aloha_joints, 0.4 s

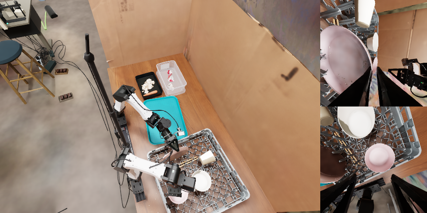R joints -36 83 86 -86 -3 -11, 217 -402 246, 14 -6 -99, -42 -91 0, 71. L joints -51 107 67 20 18 -79, 298 -209 207, 30 -90 -33, 4 -33 94, 13. Camera 91 -505 1277, 16 50 -85, 95 -31 0
[-0.887, 1.871, 1.163, 0.355, 0.316, -1.374, 0.15, -0.628, 1.449, 1.497, -1.509, -0.046, -0.191, 0.80]

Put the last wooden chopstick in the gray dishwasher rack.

[-0.869, 1.826, 1.122, 0.347, 0.328, -1.359, 0.35, -0.628, 1.449, 1.497, -1.509, -0.046, -0.191, 0.80]
